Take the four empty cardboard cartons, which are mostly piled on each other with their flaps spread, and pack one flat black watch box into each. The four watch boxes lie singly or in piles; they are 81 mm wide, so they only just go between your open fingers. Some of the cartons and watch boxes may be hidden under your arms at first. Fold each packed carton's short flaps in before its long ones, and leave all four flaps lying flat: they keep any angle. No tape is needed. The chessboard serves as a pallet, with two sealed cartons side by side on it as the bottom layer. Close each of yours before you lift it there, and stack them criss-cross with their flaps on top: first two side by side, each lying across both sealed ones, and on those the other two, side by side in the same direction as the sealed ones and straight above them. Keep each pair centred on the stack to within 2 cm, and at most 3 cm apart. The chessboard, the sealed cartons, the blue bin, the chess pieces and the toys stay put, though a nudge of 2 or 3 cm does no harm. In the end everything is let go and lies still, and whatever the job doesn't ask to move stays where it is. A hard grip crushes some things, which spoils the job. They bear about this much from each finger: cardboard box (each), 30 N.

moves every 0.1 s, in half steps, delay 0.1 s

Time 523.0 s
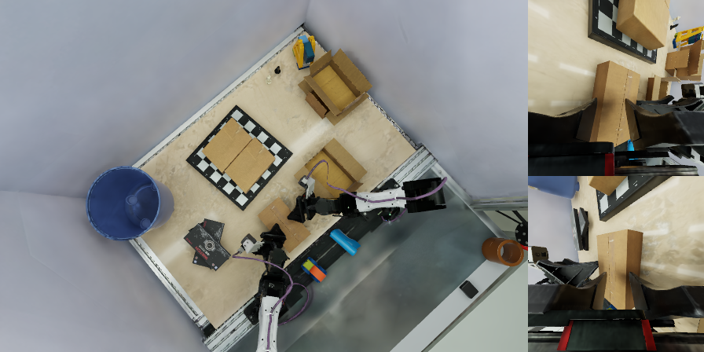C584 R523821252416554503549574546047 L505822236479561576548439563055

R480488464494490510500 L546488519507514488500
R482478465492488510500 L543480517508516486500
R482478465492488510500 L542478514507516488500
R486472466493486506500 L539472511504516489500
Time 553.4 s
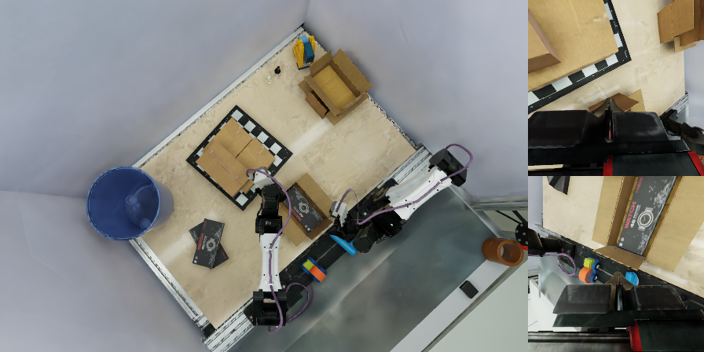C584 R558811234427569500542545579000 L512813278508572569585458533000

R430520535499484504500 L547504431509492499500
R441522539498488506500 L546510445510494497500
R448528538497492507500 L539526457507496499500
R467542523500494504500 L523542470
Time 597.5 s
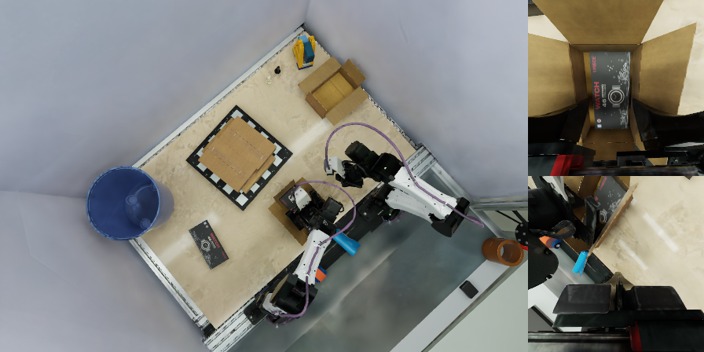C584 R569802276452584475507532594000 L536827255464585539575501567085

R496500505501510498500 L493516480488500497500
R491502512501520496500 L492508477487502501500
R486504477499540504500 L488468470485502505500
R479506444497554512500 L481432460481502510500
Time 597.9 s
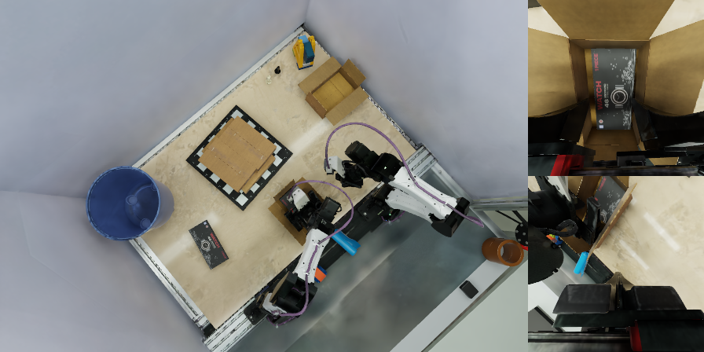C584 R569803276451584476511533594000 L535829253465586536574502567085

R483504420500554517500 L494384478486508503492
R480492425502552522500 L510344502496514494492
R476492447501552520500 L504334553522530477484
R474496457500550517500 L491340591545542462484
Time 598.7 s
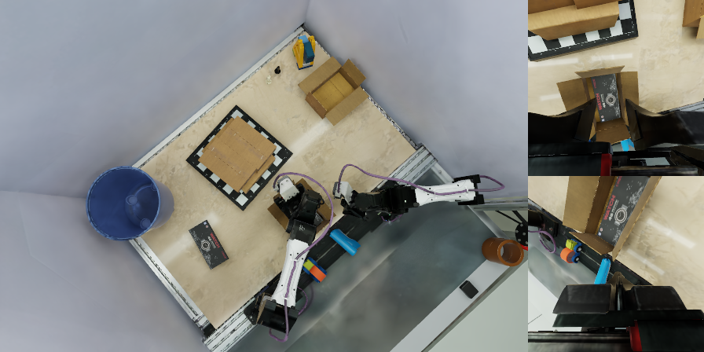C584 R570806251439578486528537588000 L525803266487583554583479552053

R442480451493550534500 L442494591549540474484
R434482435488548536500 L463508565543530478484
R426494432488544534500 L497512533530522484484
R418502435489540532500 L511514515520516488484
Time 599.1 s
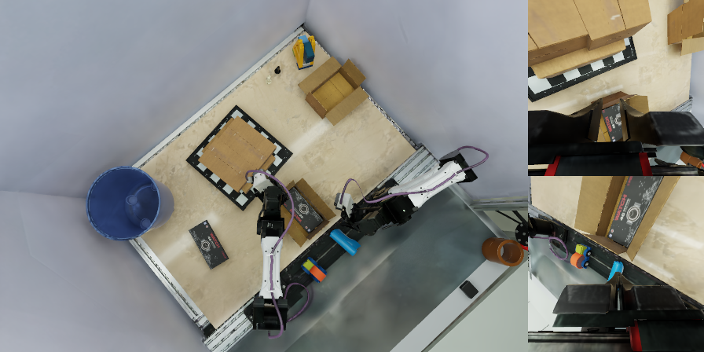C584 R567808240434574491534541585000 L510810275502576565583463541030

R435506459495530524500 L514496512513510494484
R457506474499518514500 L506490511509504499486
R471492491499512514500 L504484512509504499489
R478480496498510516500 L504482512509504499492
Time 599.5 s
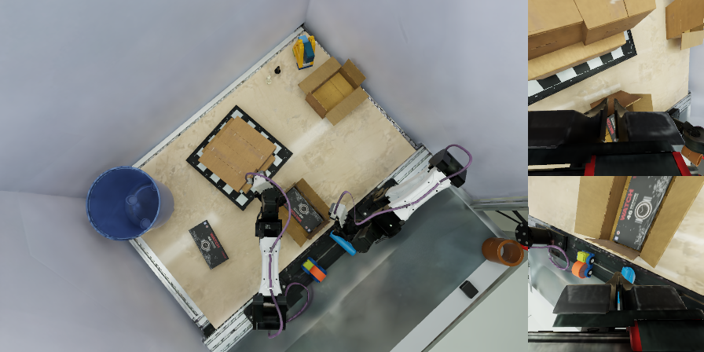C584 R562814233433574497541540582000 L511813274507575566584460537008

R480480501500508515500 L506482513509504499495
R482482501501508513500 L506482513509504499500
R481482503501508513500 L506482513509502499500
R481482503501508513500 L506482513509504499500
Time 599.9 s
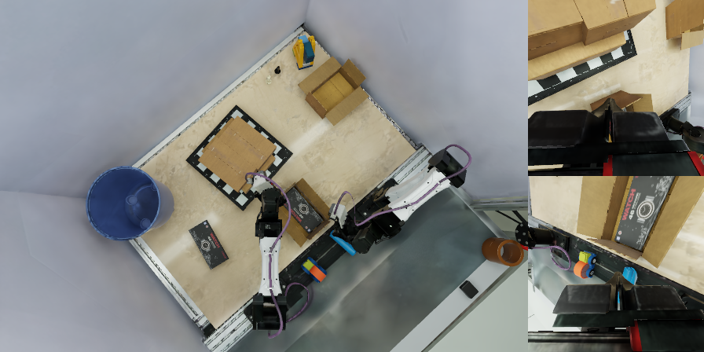C584 R561814232432573497541541581000 L511813274507575566584460537000

R483484504501508513500 L504482512509502499500
R486486503501506509500 L504484510506502500500
R490490503501504507500 L503486508
R495494502 L503490503
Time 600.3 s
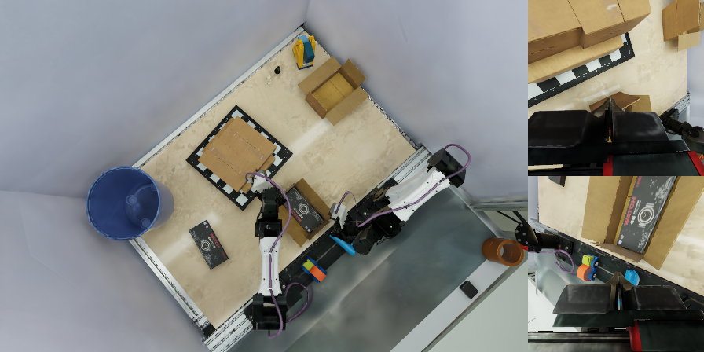C584 R559812232429570499541543580000 L511812275507573568584459536000

R497496501 L503490503
L503490503
L503490503
L503490503
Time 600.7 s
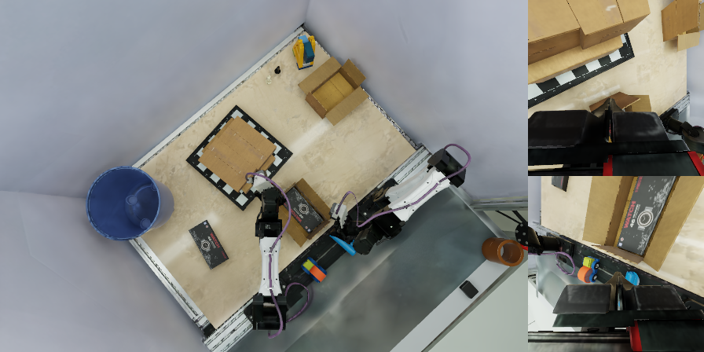C584 R559812233428569500541543580000 L511812275507573568584459535000

L503492503
L503492503
L503492503
L501492503
L500494500
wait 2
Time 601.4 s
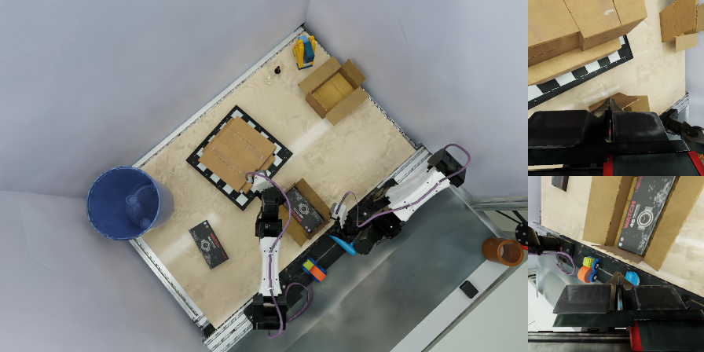C584 R559812233428569500541543580000 L511811276507572569584459535000

hold
hold
hold
L501504498
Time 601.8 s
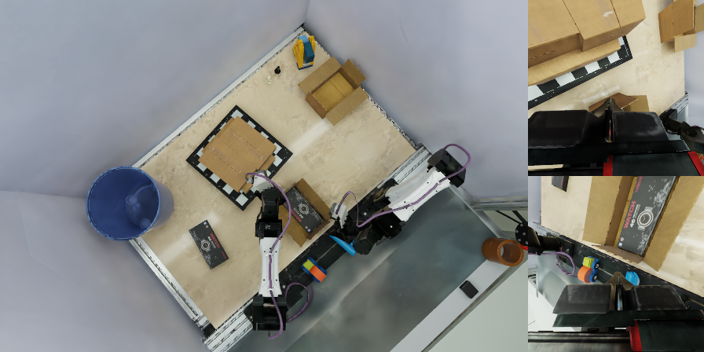C584 R559812233428569500541543580000 L511811276507572569584459535000

hold
R474504496496490500500 L510506476503498499500
R445510491494482504500 L521510452504494500500
R428514512495484507500 L536516437507494499500
R429524532500486506500 L549520436505494498500
R444536542500490504500 L546536449503496499500
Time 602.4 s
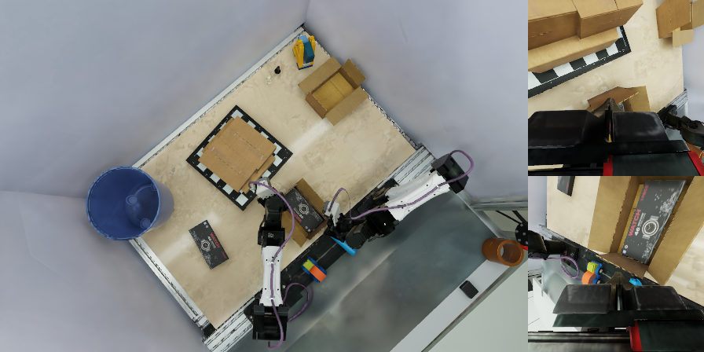C584 R552812234427568497540546579000 L515810269508570571584457533000

R452542545500496504500 L540552460
R471554529501498503500 L524564473498496499500
R486558518502502501500 L512568481498498499500
R499552508502500501500 L499560491498498499500
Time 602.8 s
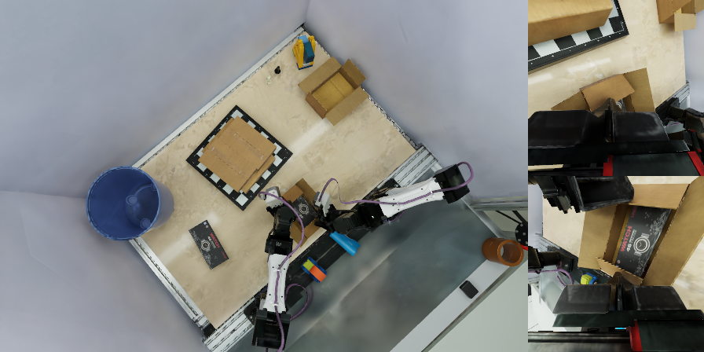C584 R545818242427568498541546579000 L522815262509570571585457531000

R502546505503500499500 L496558494
R518542509506498491500 L494556483486498503500
R532542511507494481500 L494556467477498504500
R546506519508488475500 L493516443473500504500
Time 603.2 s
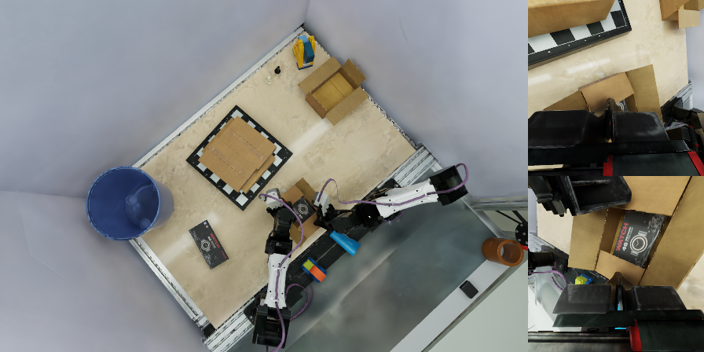C584 R545822242427568498541546579000 L522819262510569571585456531000

R559468526507482471500 L491480421471504503500
R566442546504478480500 L484452399481508499500
R560424554496474494500 L483434392494514493500
R562450561490474503500 L478456373499520487500
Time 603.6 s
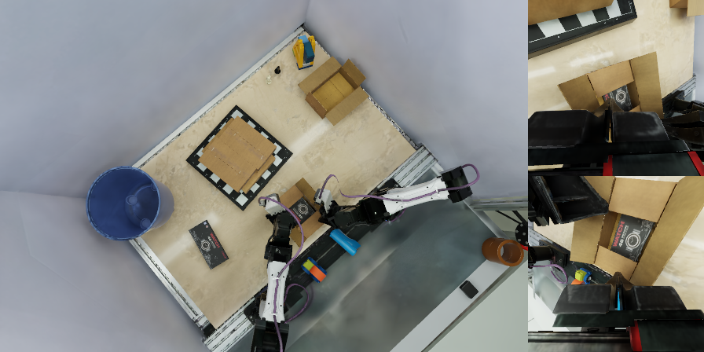C584 R549814247430571496539544581000 L521813253511573568585458531000

R561472557490470503500 L470498354493522484500
R553482545490468504500 L463518367501520487500
R548486536491466507500 L465508389513518488500
R530486542494470515500 L481540441520514488500
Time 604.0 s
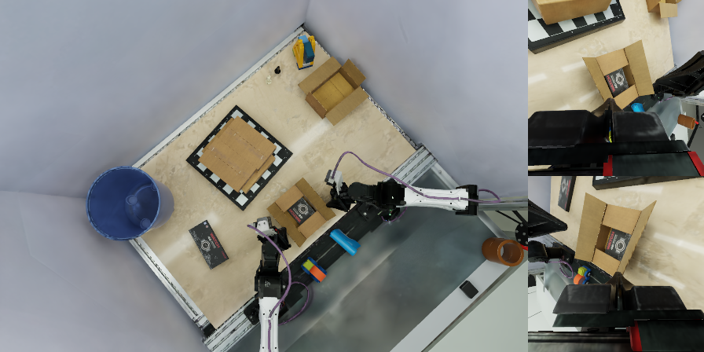C584 R556806261425566492535549580000 L514803236519564574584450521000

R513482553497476523500 L497576480518512488500
R496518542500480528500 L517610496503512488500
R485558526499482530500 L516614498494508489500
R487592495494482519500 L508574501498504495500
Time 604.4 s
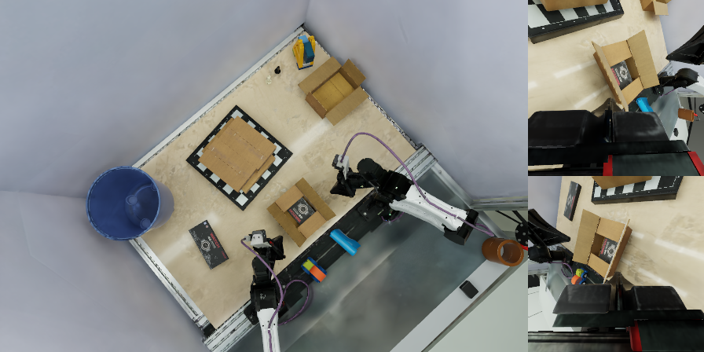C584 R558805272420559492531553579000 L513812229525558578582444515000

R491598479491484512500 L502550501500502496500
R496566483493490508500 L500530500497500497500
R501546487495494502500 L500526496494500498500
R499522491497496503500 L499522493493498497500
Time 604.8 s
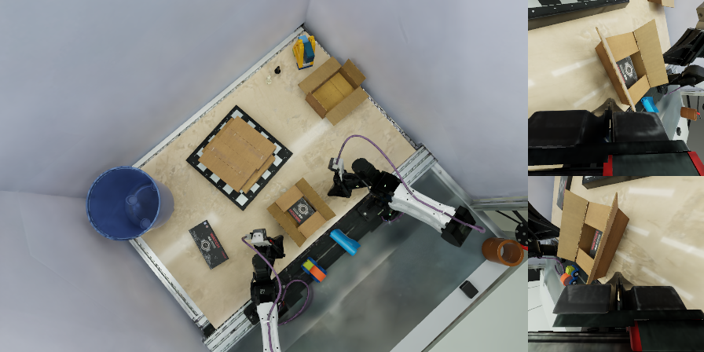C584 R559821270420558485527557578000 L513818230527557577581443514000

R499512493497496503500 L499524491493498497500
R499510493 L499524491493498497500
R501510492 L499524491493498497500
R502512490496496500500 L499526491493498497500
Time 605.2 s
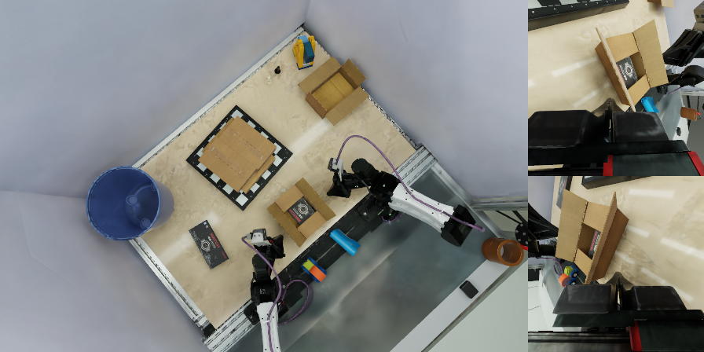C584 R559821271419557485526557578000 L513818230527557577581443514000

R504512491496496500500 L499526491493498497500
R504510491496496500500 L499522493493498497500
R501504492 L498514495494500498500
L498506499
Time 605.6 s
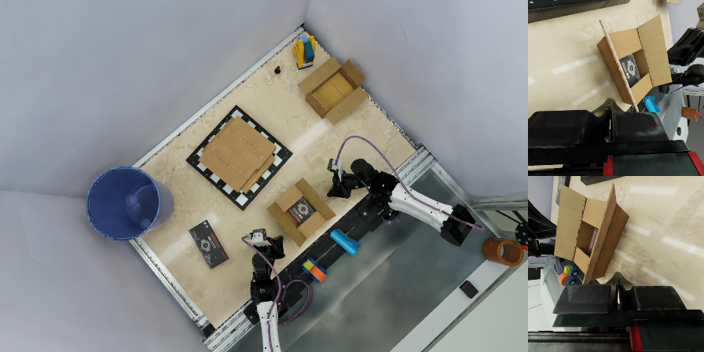C584 R559823270420558483525558577000 L513821229527559576581443516000

hold
hold
hold
hold
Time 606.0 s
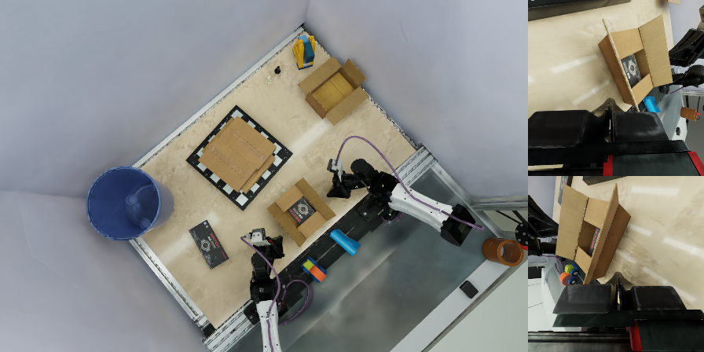C584 R559823269420557482524558577000 L513821229527559576580443516000

hold
hold
R488502504500508500500 L503496514504502501500
R475502507502516501500 L506490528507502503500
R471500503502514501500 L512492530506502502500
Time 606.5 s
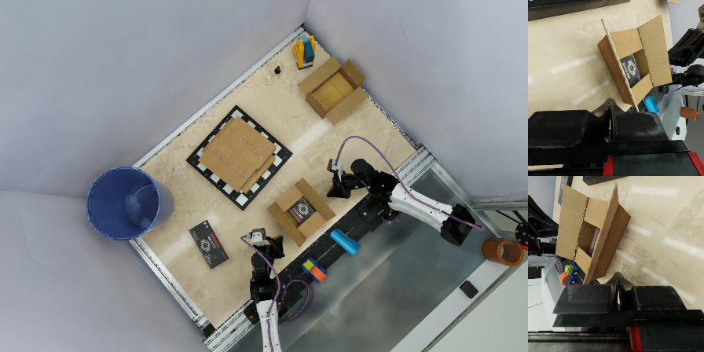C584 R559823269419556483524558577000 L513821229528559576580443516000

R469498496502512501500 L516492530504498501500
R480500496501510498500 L517490522501498503500
R492502493499508493500 L515488517499498502500
R496490499497512490500 L507480516497494501500
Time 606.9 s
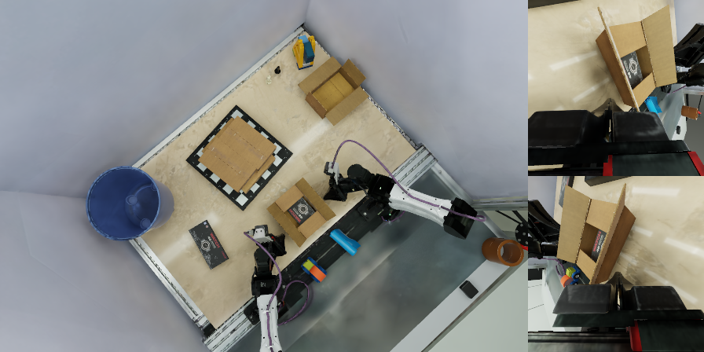C584 R556823266419557483525559577000 L516825230529562573581443516000

R497476501498514488500 L504472517497492503500
R471448501501516496500 L513450533501490503500
R445418504506518507500 L523436544503490503500
R424416491507516514500 L538426562510490502500
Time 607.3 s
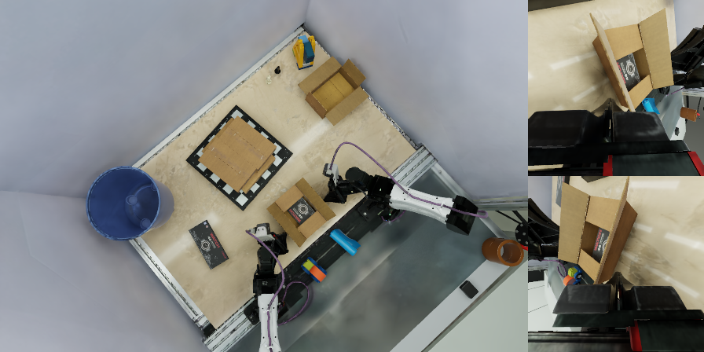C584 R554821264421559483528559576000 L518821233528562573581443517000

R415426486504516517500 L546426574515490500500
R417458476502514516500 L553458573513492499500
R417480471500512515500 L557478572514492497500
R431500473501510513500 L548504558512496498500
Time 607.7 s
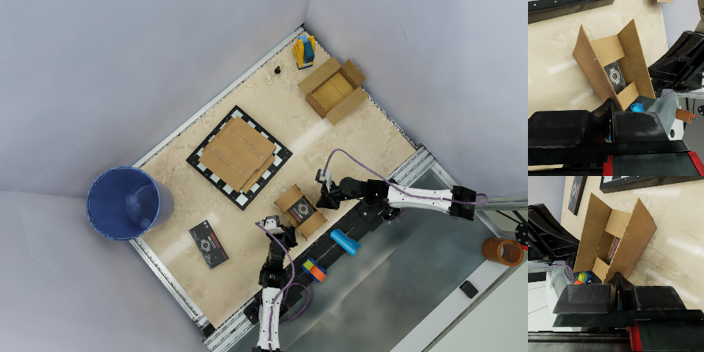C584 R546816258420558483526559577000 L526816240529561574581443515000

R444512478502506512500 L540518544510498497500
R464510492502506512500 L524510531509498499500
R480514501501504507500 L514508519509500499500
R489512506502506505500 L507508509506498500500
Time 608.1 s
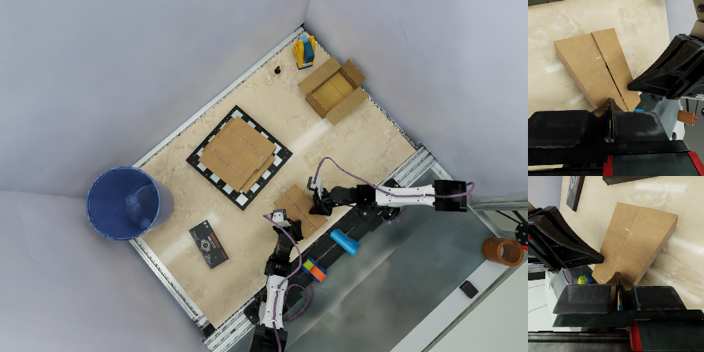C584 R541821253421558481524559577000 L532821244530561573581443514000

R489512506502506505500 L503516503
R507524509505506493500 L501524492494500504500
R523536512506506481500 L499534476483502506500
R562530518509508467500 L487516462475506507500
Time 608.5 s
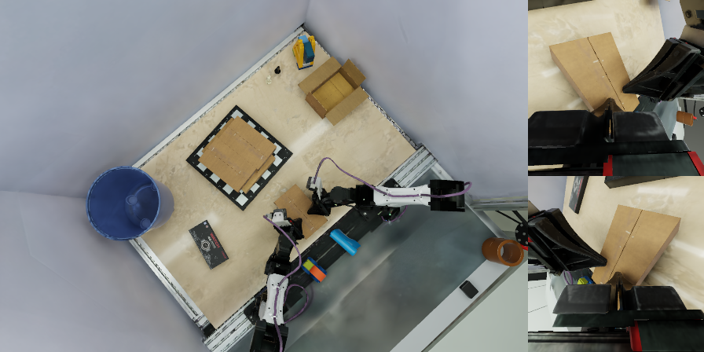C584 R539821252419555481523560577000 L532821246531557576580441512000

R594522524511508457500 L474498451470508510500
R617514536513516462500 L447492461471506508500
R618508543514520475500 L419488483480504507500
R575516534514522493500 L402488519493496506500
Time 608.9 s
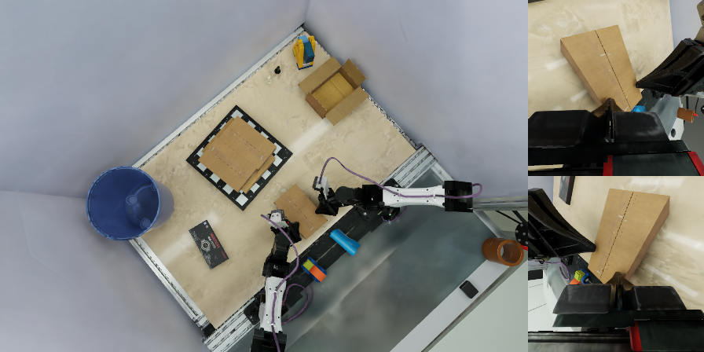C584 R549820253423561483528557577000 L527821242531564570581444516000

R538540524514524501500 L402492541501494507500
R520562508511516494500 L431516548500492506500
R512560498508510490500 L457534549497490507500
R499522502505508498500 L484534535496494505500
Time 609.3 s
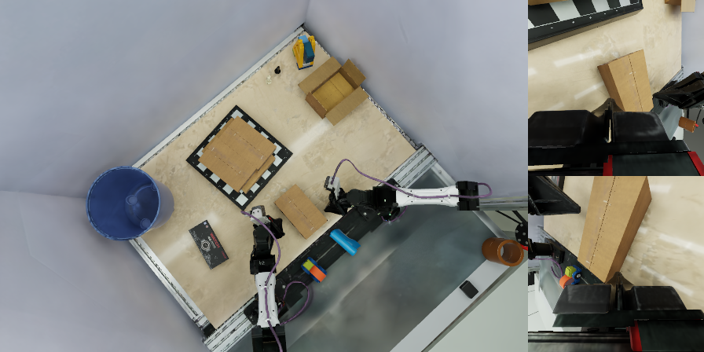C584 R557826255423563489532553579000 L512824246524568569580446525000

R492500503504506501500 L493524523497498503500
R491492507503506503500 L494500521
R492492510503506503500 L494488519505498504500
R492490510503506503500 L494484519505498504500
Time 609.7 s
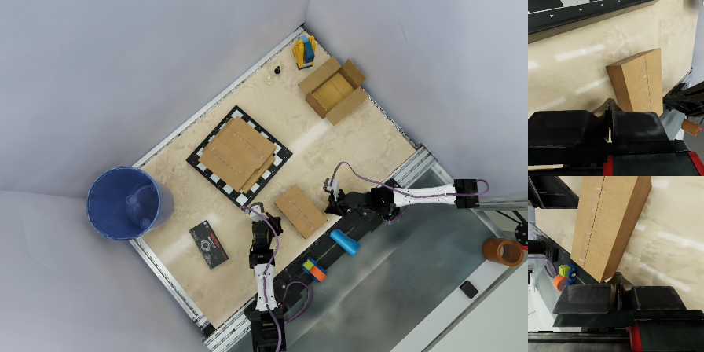C584 R558828254425565489533551579000 L512830247524572565580447529000

R492490510502506505500 L494482519505498504500
R492490510501506503500 L494484519505498504500
R492492510501506503500 L494484519505498504500
R493494508 L496486516505498504500
R493490506 L496492509
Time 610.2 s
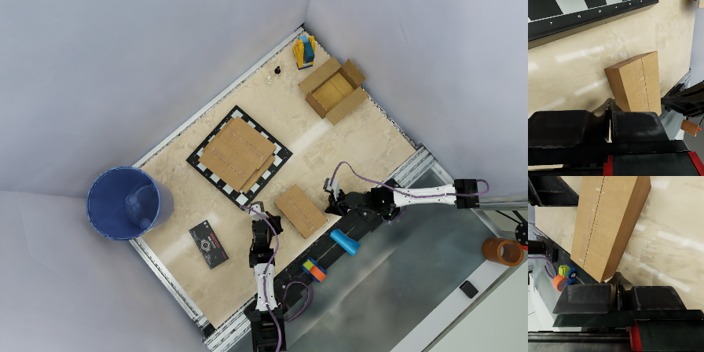C584 R558828254425565490533551579000 L511829248523571567580447528000

R492490503
R493490501
R496494500
R496492500
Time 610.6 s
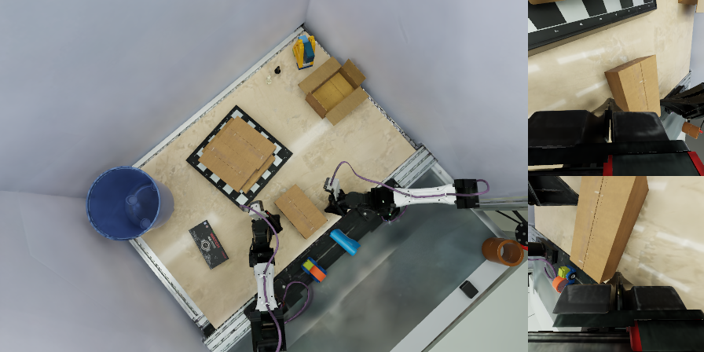C584 R557828254424565491534551579000 L511828249522570568580448529000

R496492500
R496494499
hold
hold
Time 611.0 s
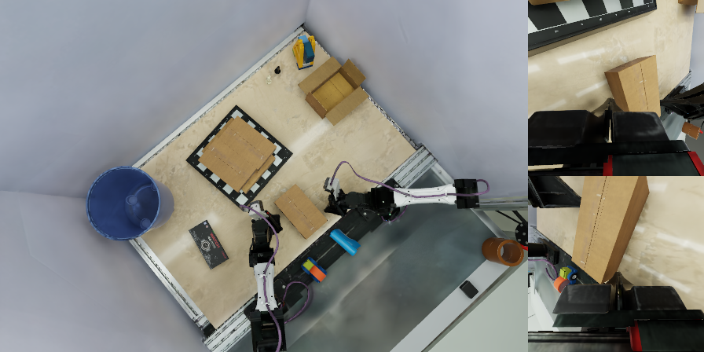C584 R557827255424564491534551579000 L511828249522570568580448529000

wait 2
R479496498500506504500 L513498512
R458492496500514511500 L525494525500504500500
R462494493501520509500 L527498530499514497500
R474496490500524506500 L525508523495522496500
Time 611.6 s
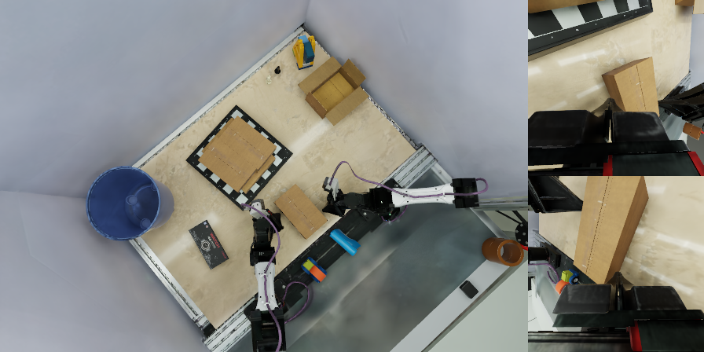C584 R554827254423564494536551578000 L512827252522570568581448526000

R476484480498526510500 L522516526493528497500
R471476471497530514500 L530516533491536496500
R464480460496528511500 L535510546493540495500
R459480458496526511500 L541508549494540493500
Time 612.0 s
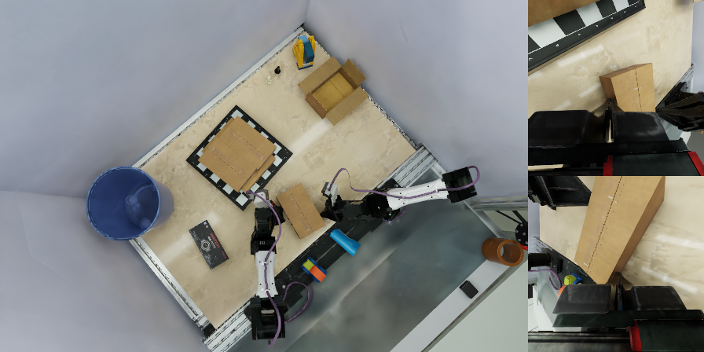C584 R552827249422563499541552575000 L514828259529571564584450518000

R457486463494526509500 L548508541494542493500
R455490467497524507500 L555510535492542493500
R451490472497524507500 L562512529492542493500
R449494477498522506500 L571512522492542493500
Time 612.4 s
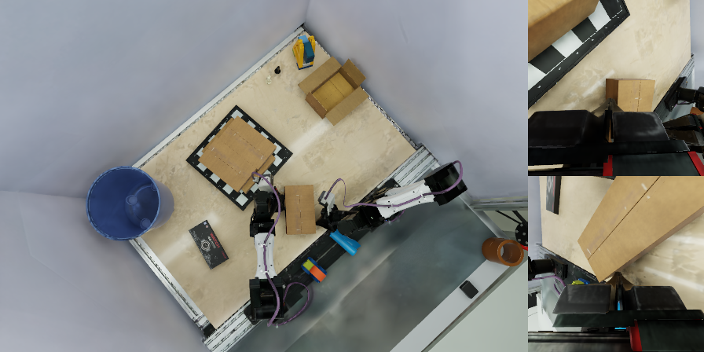C584 R547827242423563505547552571000 L517827270538571559586450505000

R448496486500522504500 L577512513492542493500
R448500494502522501500 L578512510490542492500
R460504499504518500500 L569512504492536493500
R472508506506514496500 L556514499492528493500
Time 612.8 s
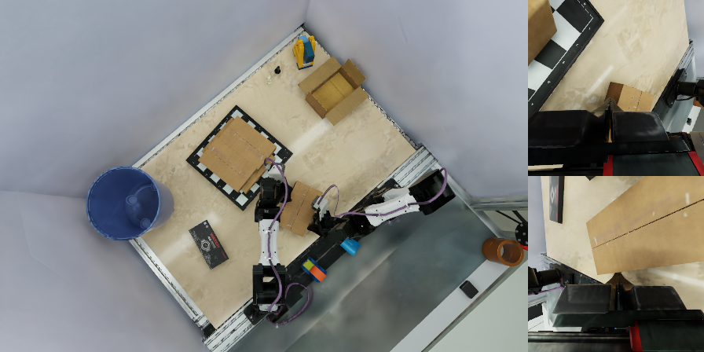C584 R539827238423564510553553567000 L526827277547571553586450490000

R501514513509510495500 L534514486490518492500
R520516519512510492500 L519514480488512493500
R547510512514500486500 L496498494490498494500
R566504507517492479500 L478482511491488494500
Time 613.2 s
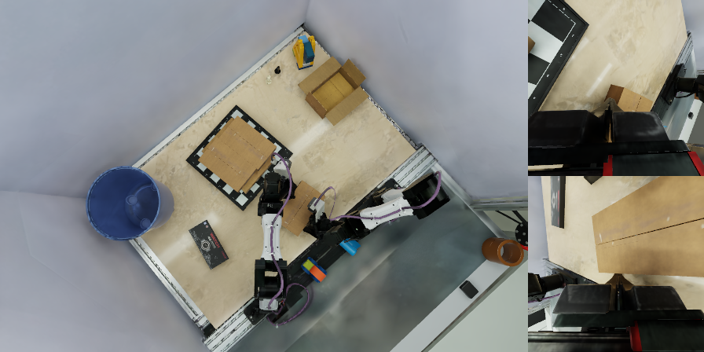C584 R536827237424564513555553565000 L529827279551571550585450484000

R559460504509472495500 L466442510501454486500
R542420508499458513500 L460406503513424477500
R528424537495452524509 L452412464517406474514
R528460565499450525509 L454414443523402475508
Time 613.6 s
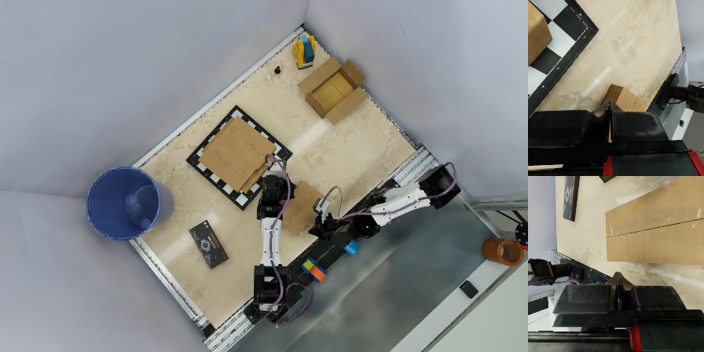C584 R540815236419558503544558568000 L526822278544569557585447499000

R530510576507456516516 L453446423522398477518
R530528564506456513509 L454480406517394474508
R525522546505456515514 L457510386509396478520
R522518543502456516508 L451520379505396483512
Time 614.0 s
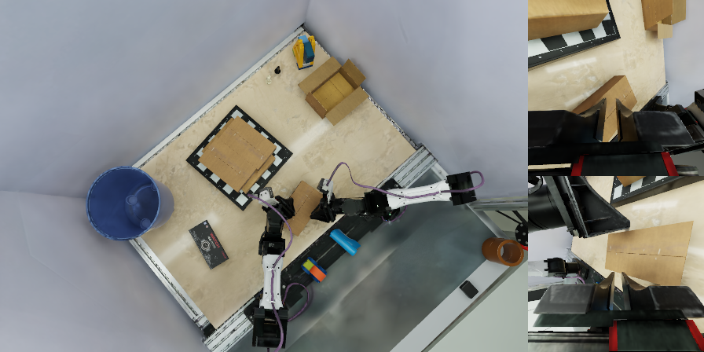C584 R541811252412548495531564570016 L521814262518562576574440531019

R517508539503456519514 L448514389508404486518
R515498538504456521509 L448514393507410488510
R514498540504458523514 L456516405506424490514
R514500545504460523509 L465520415503438493507
